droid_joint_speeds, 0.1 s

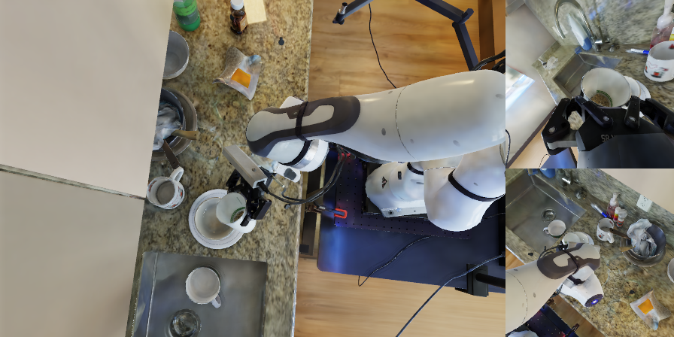R joints 1 -1 -3 -151 95 128 68, 479 139 348, 40 78 -48, 62 -62 -48, 81. Camera 431 149 1181, 1 -16 -99, -99 -10 0

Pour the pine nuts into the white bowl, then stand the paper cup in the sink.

[0.05, 0.12, 0.06, 0.11, 0.14, 0.02, 0.11, 0.08]
